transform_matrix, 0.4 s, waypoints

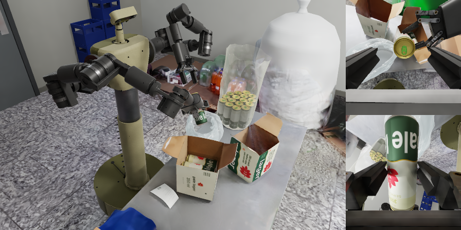R 489 -23 352, -17 72 -67, -77 -52 -37, 51. L 414 37 444, 55 -31 -77, -9 -94 32, 78. Camera 935 -886 982, -46 68 -56, 83 56 0
right matrix: 0.618 -0.767 -0.169 0.489 -0.450 -0.522 0.724 -0.023 -0.644 -0.372 -0.668 0.352; gripper: 0.051
left matrix: 0.828 -0.092 0.553 0.414 0.104 -0.944 -0.313 0.037 0.551 0.317 -0.772 0.444; gripper: 0.078

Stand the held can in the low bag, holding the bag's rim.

right matrix: 0.610 -0.774 -0.169 0.486 -0.450 -0.513 0.731 -0.021 -0.653 -0.370 -0.661 0.354; gripper: 0.040
left matrix: 0.823 -0.095 0.560 0.415 0.104 -0.944 -0.313 0.035 0.558 0.316 -0.767 0.446
